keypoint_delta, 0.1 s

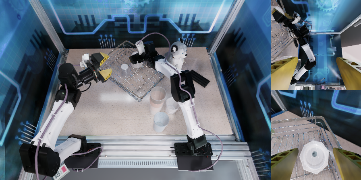R 0 839 774, -52 53 68, 80 0 61, 84. L -131 586 483, 80 0 59, 0 -100 1, 92. Camera 961, -1 86 51, 100 1 0

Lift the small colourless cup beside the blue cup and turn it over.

R513442486490499485490500499 L500500500500496500500505500
